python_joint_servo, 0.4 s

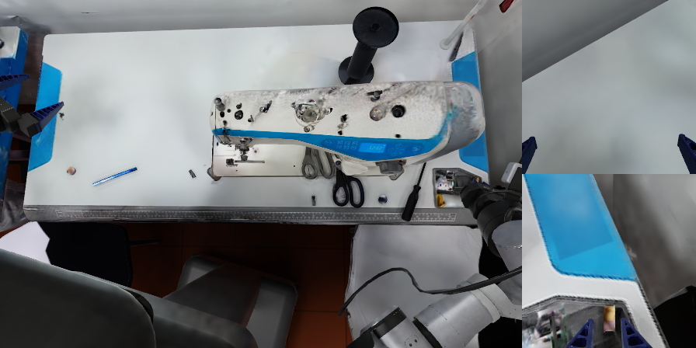R joints -19 -32 -37 -63 -44 59 -131, 430 -561 26, 66 -5 -75, -8 -100 0, 21. L joints 21 41 41 -118 85 64 128, 346 416 220, 77 -30 -57, -37 -93 0, 103. Camera 208 -150 843, 13 12 -98, 26 -96 -8
right.servo_j([-0.336, -0.558, -0.649, -1.100, -0.762, 1.034, -2.278])
right.gripper.move(0.021)
left.servo_j([0.363, 0.715, 0.715, -2.052, 1.486, 1.113, 2.226])
left.gripper.move(0.103)

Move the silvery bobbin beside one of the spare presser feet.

right.servo_j([-0.300, -0.557, -0.658, -1.204, -0.754, 1.094, -2.228])
right.gripper.move(0.022)
